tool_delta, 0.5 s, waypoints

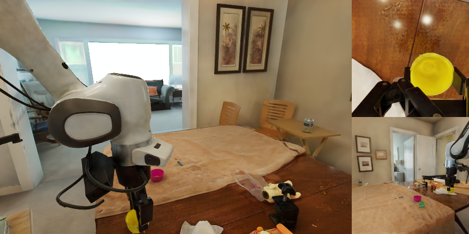R -97 355 343, 0 100 0, -52 0 85, 60. Camera 441, 0 27 96, 100 1 0

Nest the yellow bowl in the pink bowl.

R390658491500500500460
